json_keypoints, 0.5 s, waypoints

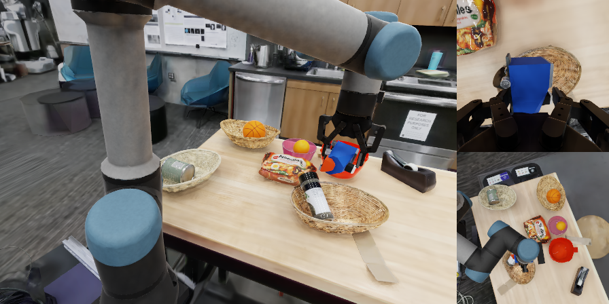R 416 -255 163, -15 -2 -99, 0 -100 2, 62. Camera -182 -321 467, 74 48 -48, 55 -84 2
{"arm": {"points": [433.7, -252.2, 282.1, 416.3, -213.6, 162.5, 416.1, -295.9, 164.3]}}

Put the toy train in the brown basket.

{"arm": {"points": [413.2, -315.6, 286.7, 392.3, -295.8, 168.3, 393.6, -338.0, 168.5]}}
